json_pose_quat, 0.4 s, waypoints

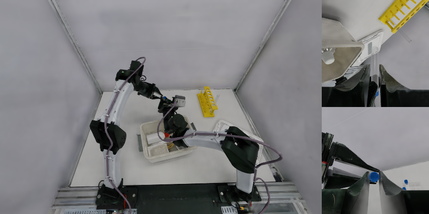R 410 59 285, 96 5 27, 16 -91 -39, 11. L 442 86 268, 35 -50 -79, 70 -42 58, 12. Camera -76 73 802, 63 0 -77, -2 -100 -2
{"right": {"position": [0.410, 0.059, 0.285], "rotation": [0.188, -0.596, 0.110, -0.773], "gripper": 0.011}, "left": {"position": [0.442, 0.086, 0.268], "rotation": [0.320, 0.842, 0.431, 0.043], "gripper": 0.012}}

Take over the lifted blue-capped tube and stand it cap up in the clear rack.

{"right": {"position": [0.409, 0.059, 0.286], "rotation": [0.187, -0.596, 0.109, -0.773], "gripper": 0.000}, "left": {"position": [0.441, 0.096, 0.274], "rotation": [0.321, 0.842, 0.431, 0.045], "gripper": 0.034}}
